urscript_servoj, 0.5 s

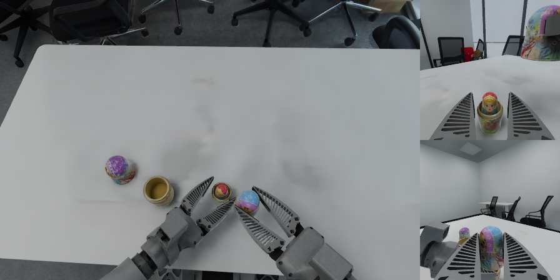R joints -126 -15 10 -138 14 2 39, 348 -65 200, 71 70 -11, 70 -71 -1, 49. L joints 110 16 9 -123 0 4 -25, 400 -7 75, 72 -65 -26, -67 -74 0, 73. Camera 228 -6 745, 44 4 -90, 3 -100 -3
servoj([-2.1955, -0.2659, 0.1832, -2.4167, 0.2389, 0.0336, 0.6894]) # right
rq_move(151) # right
servoj([1.9167, 0.2861, 0.1573, -2.1531, -0.0004, 0.0767, -0.4448]) # left
rq_move(100) # left

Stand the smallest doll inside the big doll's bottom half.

rq_move(167) # right
servoj([1.9230, 0.2878, 0.1533, -2.1611, -0.0040, 0.0811, -0.4471]) # left
rq_move(149) # left
